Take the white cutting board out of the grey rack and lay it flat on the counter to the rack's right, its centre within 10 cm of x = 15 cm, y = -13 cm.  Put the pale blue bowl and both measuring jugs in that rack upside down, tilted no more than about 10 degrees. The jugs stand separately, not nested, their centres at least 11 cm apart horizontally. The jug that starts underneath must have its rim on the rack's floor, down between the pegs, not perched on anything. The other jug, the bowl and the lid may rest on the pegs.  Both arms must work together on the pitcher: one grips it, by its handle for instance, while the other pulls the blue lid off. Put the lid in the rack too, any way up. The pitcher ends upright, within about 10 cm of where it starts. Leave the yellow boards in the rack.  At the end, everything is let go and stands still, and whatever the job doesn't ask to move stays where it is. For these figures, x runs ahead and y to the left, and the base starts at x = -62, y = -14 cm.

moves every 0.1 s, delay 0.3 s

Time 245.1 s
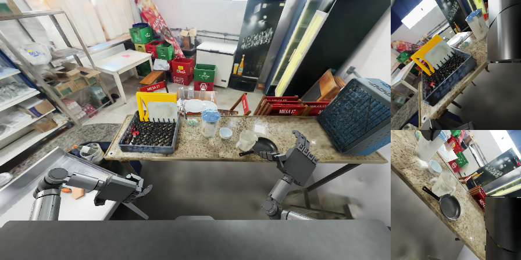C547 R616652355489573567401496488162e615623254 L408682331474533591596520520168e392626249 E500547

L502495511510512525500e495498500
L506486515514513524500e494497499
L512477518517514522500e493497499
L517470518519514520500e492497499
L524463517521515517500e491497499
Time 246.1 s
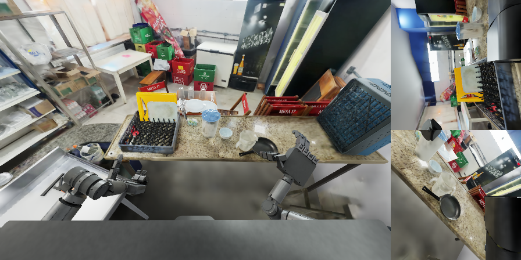C547 R616652355489573567401496488162e615623254 L422661345512468594560577519168e385623249 E500547

L526470493513510502500e493497500
L518479493509507501500e495498499
L510490495504504500500e497499499
L503498498e499500500
hold
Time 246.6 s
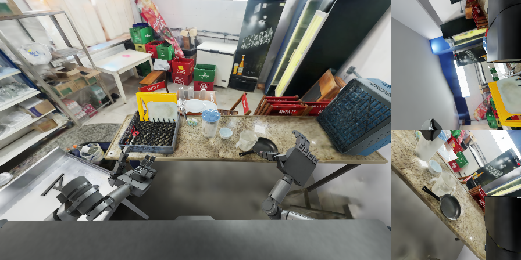C547 R616652355489573567401496488162e615623254 L439640344532442575561573530168e382622249 E500547

L498502500
L498502500
L499503500
L500502500
hold
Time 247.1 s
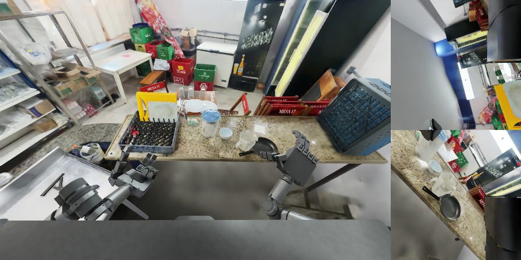C547 R616652355489573567401496488162e615623254 L440638343534440572562572531168e381621249 E500547

hold
L499502501501499501500e502501499
L497505503501498503500e503501501
L494509506501497505500e504501503
L493511510502497507500e506501504
L492513512503497509500e508501506
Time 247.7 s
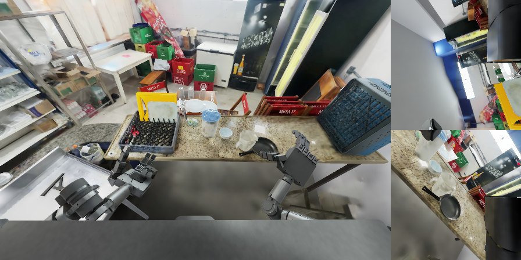C547 R616652355489573567401496488162e615623254 L439639343534440572560573532168e381622249 E500547

L492514513505496511500e510501508
L494513514506497513500e512501510
L497510514507499515500e512500511
L499507514509500516500e513500511
L504503513511502518500e515499512
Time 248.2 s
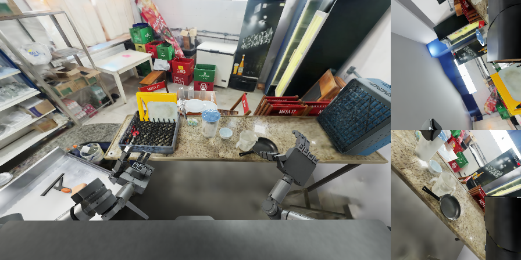C547 R616652355489573567401496488162e615623254 L435645349539442571545580541168e386622252 E500547

L510500512512504519500e516498513
L517496511513506519500e516498513
L523491509514509520500e516497513
L529489507515511520500e515496513
L533489504515512519500e516496513
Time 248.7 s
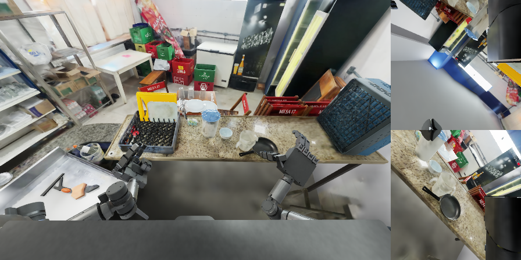C547 R616652355489573567401496488162e615623254 L436647357560445558519580557168e393621258 E500547

L537489501514514519500e514495512
L538489498514515518500e513495512
L538491496513515517500e513495511
L536494494512514516500e513495510
L533496492511513514500e512495509
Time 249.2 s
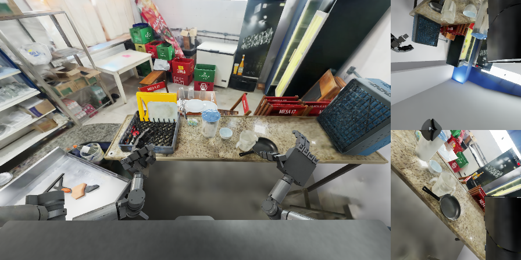C547 R616652355489573567401496488162e615623254 L453641359588461527506566575168e401619265 E500547

L529498492508511512500e509495507
L523500493506509510500e507496506
L516500495505507507500e506497504
L509500497503504504500e504499502
L503501499e502499501
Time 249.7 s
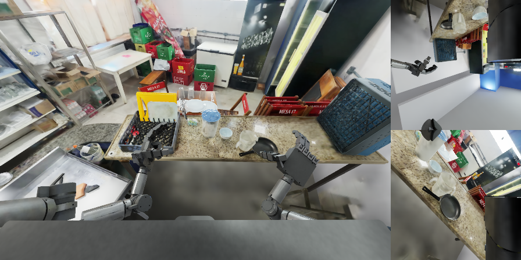C547 R616652355489573567401496488162e615623254 L471639355599484498510552585168e406617270 E500547

hold
hold
hold
hold
Re501500500
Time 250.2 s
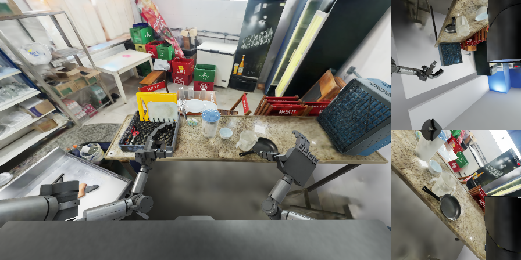C547 R616652355489573567401496488162e615623254 L474639354599489493512550586168e408616271 E500547

R498498501501497499500e503500498
R496496503502494498500e507500496
R496494503502493497500e510500496
R495493503502491495500e513500494
R493493503502489494500e515499492
R491493502502488493500e517499491
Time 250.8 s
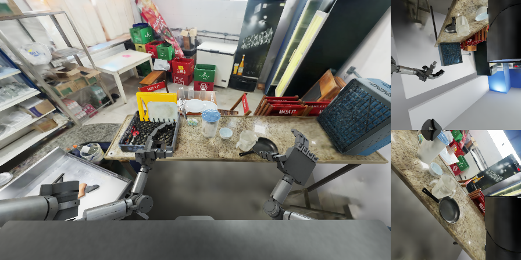C547 R614651356486572568402499482162e617623253 L474639354599489493512550586168e408616271 E500547

R490493499502486491500e519498490
R490495497501485490500e521497489
R490498494500485488500e521496488
R491501492499485487500e520495488
R493505489498486486500e520494488
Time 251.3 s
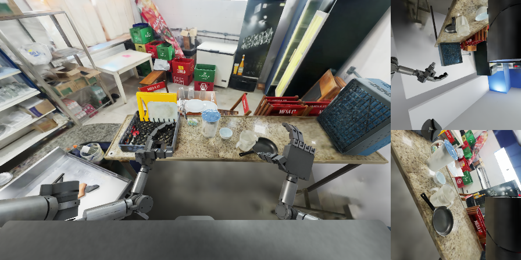C547 R608647357480572566410513458162e626622249 L474639354599489493512550586168e408616271 E500547

R494509487498487484500e519493489
R497513486497487484500e518493490
R501516485496488484500e518492489
R504518485496490483500e516492490
R507518486496491484500e514493491
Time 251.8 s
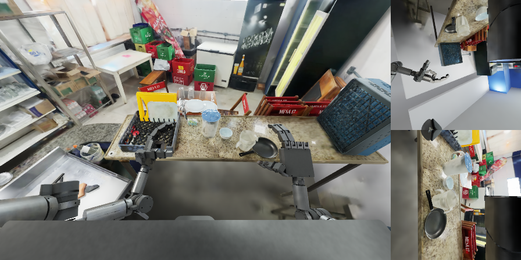C547 R603650351483579559432533435162e637619242 L474639354599489493512550586168e408616271 E500547

R510518487496493486500e512493492
R511516488497494487500e511494494
R510513490497495490500e509495495
R509510494498497493500e506496496
R505506496499499495500e503498498
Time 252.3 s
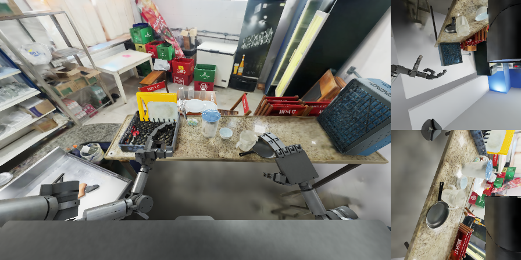C547 R605659344497586551455544422162e644615237 L474639354599489493512550586168e408616271 E500547

R501501499e501499499
hold
hold
hold
hold
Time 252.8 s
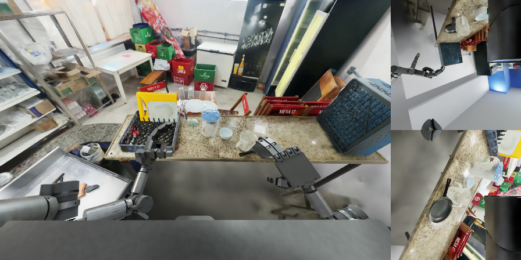C547 R609663341505588548465546419162e647613235 L474639354599489493512550586168e408616271 E500547

Re499503497
Re500504496
Re503505495 Le487508500
Re504507494 Le483511500
R500502499e502507495
Re503506494
Re505507493 Le481512502
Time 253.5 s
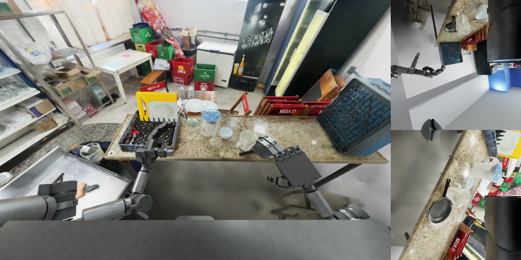C547 R607662338504588548467546418162e649613232 L474637348599489494511549587168e406617263 E500547

Re504507495
Re505506494 L500498500e485510501
Re504506494 L500498499
R500497500e505506493 L500497500
Re504506494 L500497499
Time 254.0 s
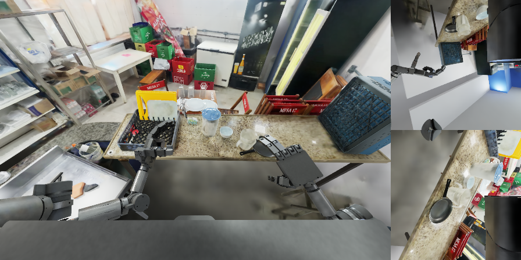C546 R602655340506588548464546419162e640608232 L469631356599489490514549586168e394613274 E500547

R500497500e505506494 L501497499
Re504507494 L500498500
R500497500e505507493 L500496500e486509503
Re504507495 L500497499
R500497500e505507494 L501497499
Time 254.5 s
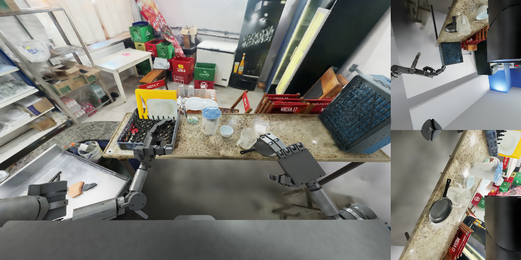C547 R605656331505588548464546419162e646612220 L472632344599489491513549586168e394617262 E500547

R500498500e504507494 L500498500
R500496500e505507493 L500496500
R500498499e505507494 L500497499
R500497500e505508494 L501497500
R500498500e504508494 L500498500
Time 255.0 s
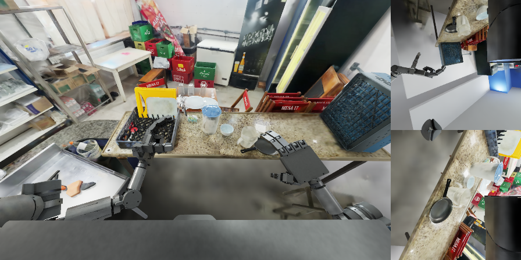C547 R603652337504588548466546418162e648611226 L470628348599489493511549586168e390617264 E500547

R500496500e505507494 L500495499
R500497500e504508494 L500496499
R500496500e505508494 L501497500
R500497500e504508495 L500497500
R500495499e505508494 L501495499
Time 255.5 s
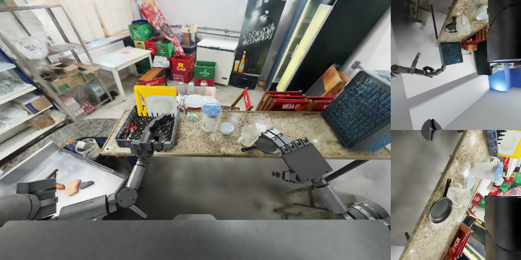C548 R604649336505588548465546419162e647610221 L470624349599489492513549586168e386617268 E500547

R500497499e504509494 L500497499
R500496500e505509494 L500496500
R500497500e504509495 L500497500
R500495500e505509494 L501496499
R499496500e504510495 L500497499
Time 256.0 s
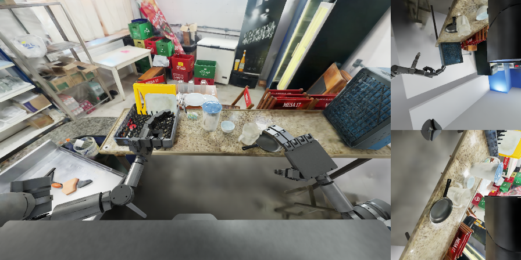C548 R606639336504588548466546418162e653604221 L473614347599489493511549586168e386612266 E500547

R500495500e505510494 L500495500
R500497499e504510495 L500496500
R500495500e505510495 L501495499
R500496500e504511496 L500497499
R500494500e505511495 L500495499
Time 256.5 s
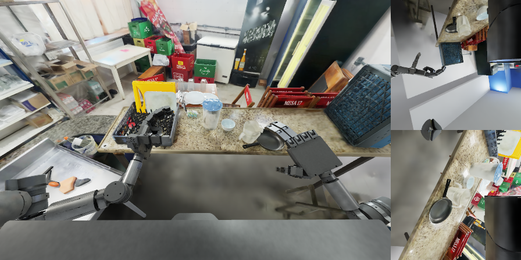C546 R606635337505587548465547419162e653605220 L473611350599489492513549586168e383612270 E500547

R499496499e504512496 L500496499
R500496499e504510496 L501496499
R500495500e504510497 L501495499
R500494500e504510497 L500494499
R500494499e504511497 L500494499
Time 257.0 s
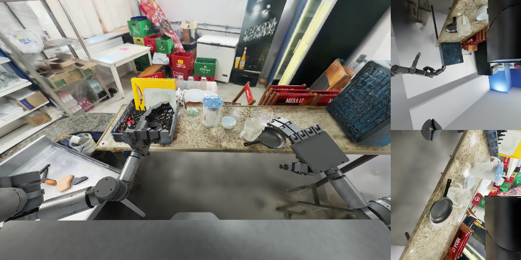C547 R603629335505588548465546419162e651603216 L469604348599489491513549586168e377611271 E500547

R500495499e504511497 L501494499
R500494500e504512498 L501495499
R499494500e505512498 L500495499
R499494499e505513498 L500494499
R500494499e505513498 L501494499
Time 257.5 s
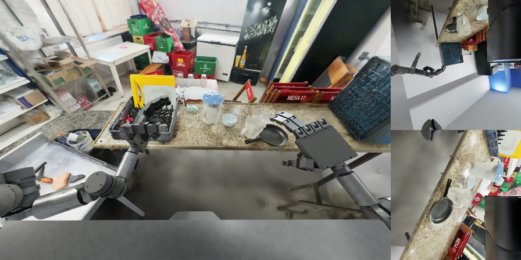C546 R606621336505588548464546419162e655602215 L473597349599489491513549586168e378609274 E500547

R500494500e505514499 L501494499
R499493500e506515500 L501493499
R500493499e506515500 L501493499
R500493499 L500494499
R500493499 L500493498
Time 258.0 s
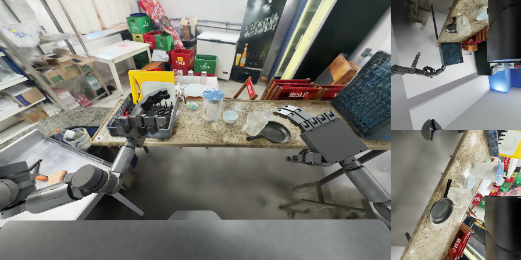C547 R603611337505588548465546418162e655598217 L469586349599489492512549586168e374604276 E500547

R500491499 L501492499
R500492500 L501493500
R500495500 L500495499
R500497500 L500497499
hold
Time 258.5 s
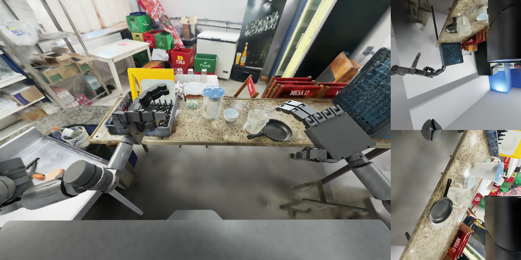C547 R605609339505588548465546419162e657601219 L471585352599489491513549586168e374606282 E500547

hold
hold
B505500500
B510500500
B515500500
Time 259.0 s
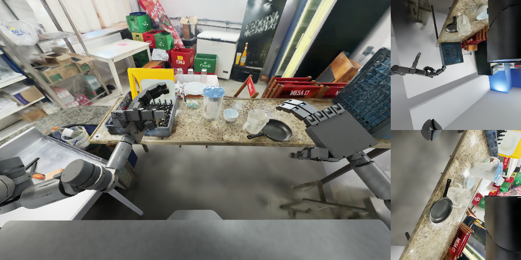C547 R605608339505588548465546419162e657600219 L471583352599489491513549586168e374605283 E500547

B519500500
B520499500
B521499500
B521499500
B521499500
B521499500
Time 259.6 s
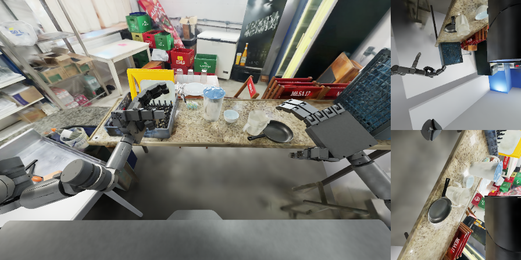C547 R607608340504588548466546418162e662600221 L473583351599489493511549586168e377605280 E500547

B520498500
B520498500
B520498500
B520498500
B521498500
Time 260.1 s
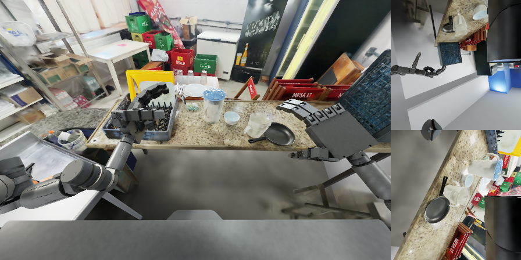C548 R604605337505588548465546418162e657597216 L471580349599489492513549586168e374602279 E500547

B521498500
B521498500
B520498500
B520497500
B520497500
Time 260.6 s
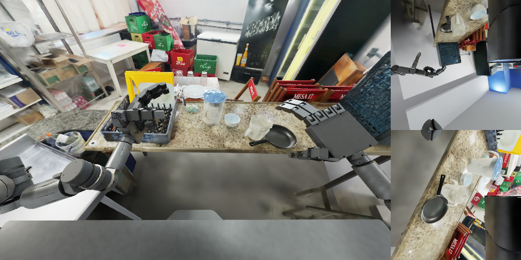C547 R606606336504588548466546418162e660598216 L473581347599489492512549586168e377603277 E500547

B520497500
B521498500
B521498500
B521498500
B521498500
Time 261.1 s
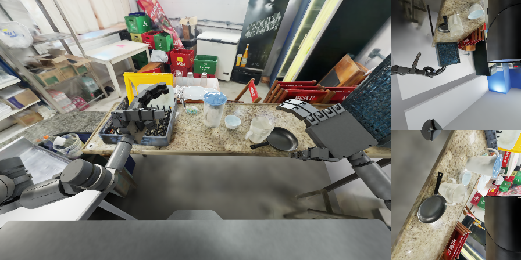C547 R601601336505588548465546418162e654594216 L468577348599489492513549586168e371598279 E500547

B520497500
B520497500
B520497500
B520498500
B521498500
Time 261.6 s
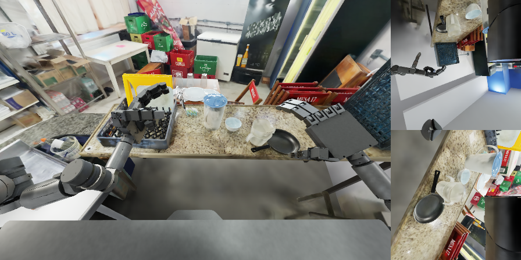C547 R605604338505588548465546419162e658596217 L472579351599489491513549586168e375601282 E500547

B521498500
B521498499
B521497500
B520497500
B520497500
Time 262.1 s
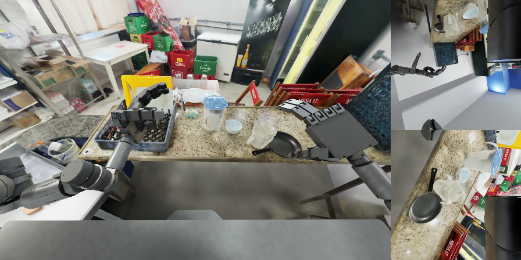C547 R604604338504588548466546418162e659596219 L470579348599489493511549586168e374601277 E500547

B520498500
B520498500
B521498500
B521498500
B521498500
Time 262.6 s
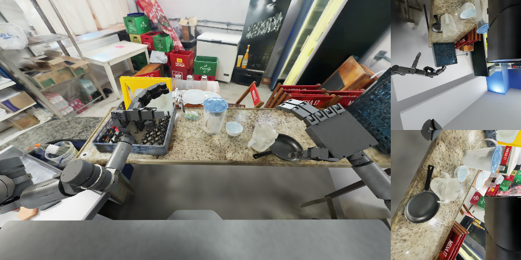C548 R606604336505588548465546418162e660596216 L473579348599489492512549586168e376601278 E500547

B521497500
B520497500
B520497500
B520498500
B520498500
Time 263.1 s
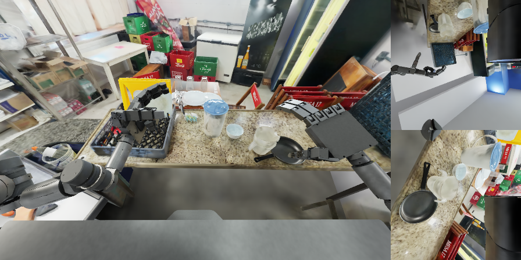C547 R604603337505588548465546418162e657596217 L470579349599489492512549586168e373600279 E500547

B521498500
B521498500
B521497500
B520497500
B520497500
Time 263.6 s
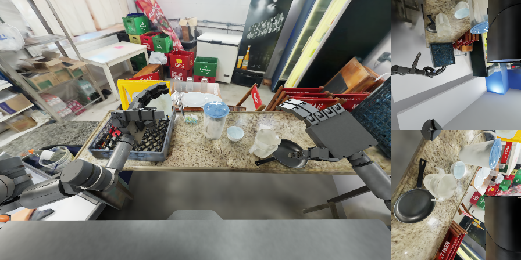C547 R603606340504588548466546418162e657598220 L469581351599489492512549586168e373603280 E500547

B520498500
B520498500
B521498500
B521498500
B521497500
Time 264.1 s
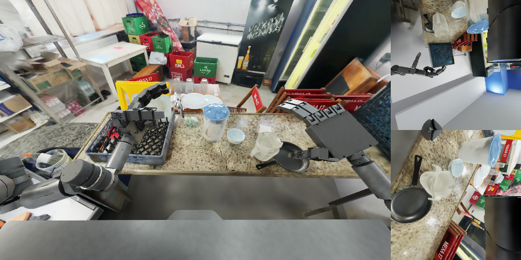C547 R605606339505588548465546419162e657598218 L471581351599489491513549586168e374603282 E500547

B521497500
B520497500
B520498500
B520498500
B520498500
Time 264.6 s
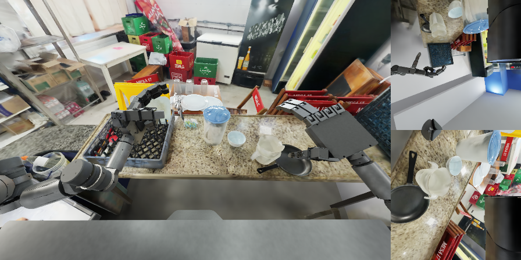C547 R603604338505588548465546418162e656596217 L469579349599489492512549586168e372601280 E500547

B521498500
B521498500
B521497500
B521497500
B520497500
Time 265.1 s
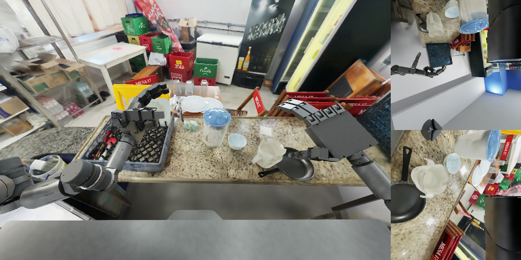C547 R598605333505588548465546419162e651598213 L465581346599489491513549586168e368603278 E500547

B520498500
B520498500
B520498500
B521498500
B521497500
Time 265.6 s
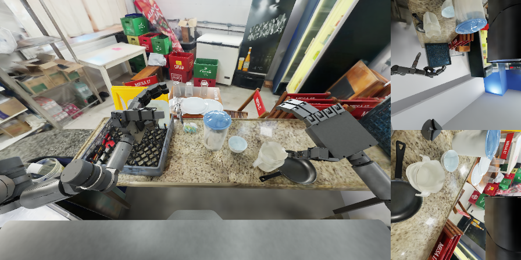C546 R608601338505588548466546418162e662593218 L475576349599489492512549586168e378598279 E500547

B521497500
B521497500
B520498500
B520498500
B520498500
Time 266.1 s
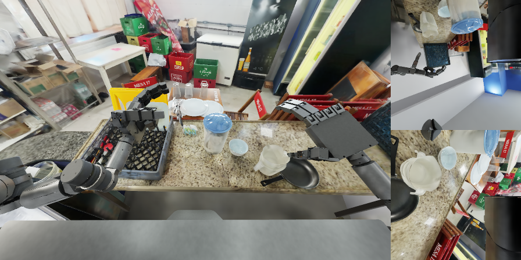C547 R602605339505588548465546418162e655597218 L469580351599489492512549586168e372602281 E500547

B520498500
B521498500
B521497500
B521497500
B521497500
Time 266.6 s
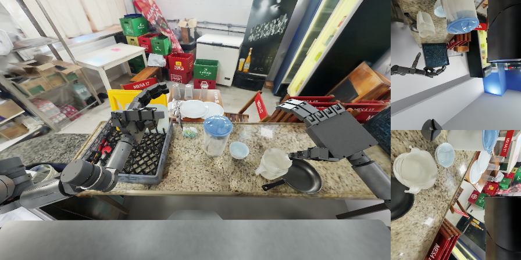C547 R604604337505588548465546418162e657596217 L470579349599489492513549586168e373601280 E500547

B520498500
B520498500
B520498500
B520498500
B521497500
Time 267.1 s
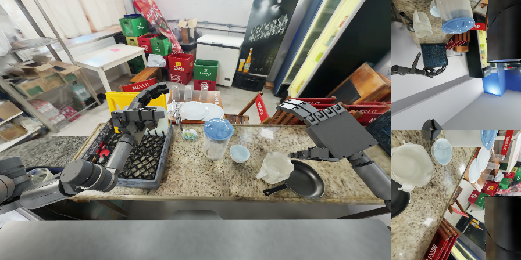C547 R604609337505588548465546419162e657601216 L471584349599489492513549586168e374606280 E500547

B521497500
B521497500
B520498500
B520498500
B515498500
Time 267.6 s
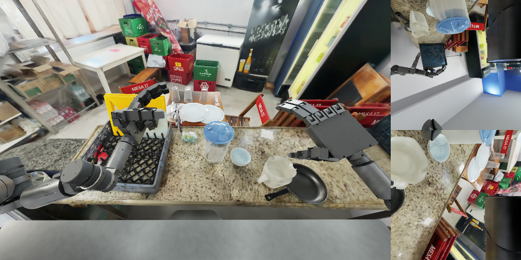C547 R604605338504588548466546418162e658597218 L471580349599489493512549586168e374602278 E500547

B510498500
B506498500
hold
hold
hold
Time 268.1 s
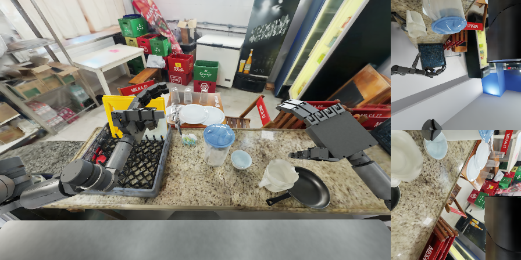C547 R606606338505588548465546418162e659599217 L472581350599489492513549586168e376603280 E500547

hold
R498501499500499501500e501499500
R494501497499498502500e502498501
R489502495498497502500e503496502
R485503493498496503500e505494503
R482504491497495504500e506492504
R481505489495495504500e507490505
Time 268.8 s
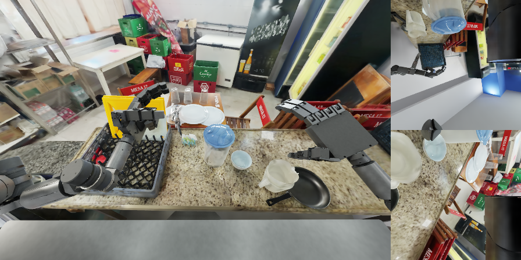C547 R604606337502588547466545417162e660598218 L472581350599489492513549586168e376603280 E500547

R482506489494496505500e508488505
R484509489493497506500e508487506
R487511489492498506500e508486506
R492514490491499506500e508485506
R498518492490501505500e508484506
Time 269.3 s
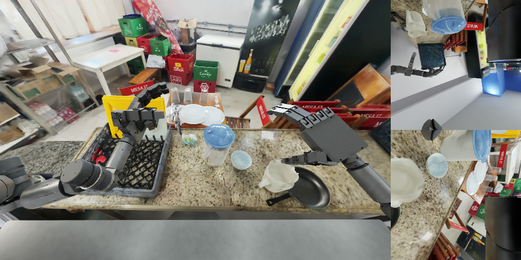C547 R594608332491591539469535411162e663592220 L472581350599489492513549586168e376603280 E500547

R504522493489503504500e507484506
R509525494488505503500e507484506
R514528495487507501500e506485506
R518531495487507500500e505486506
R521532494488508500500e504487505
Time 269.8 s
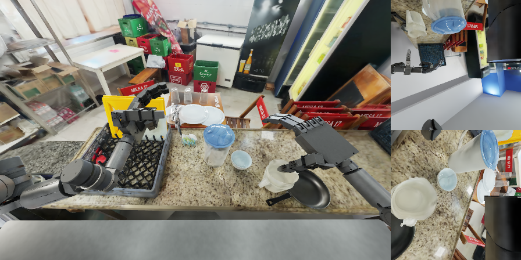C547 R593617327481596522464515408162e667584223 L472581350599489492513549586168e376603280 E500547

R524532493488509498500e504488504
R524530492489508497500e503489504
R523527492490507498500e502490504
R521523493492506497500e502493503
R516517494494505497500e501495502
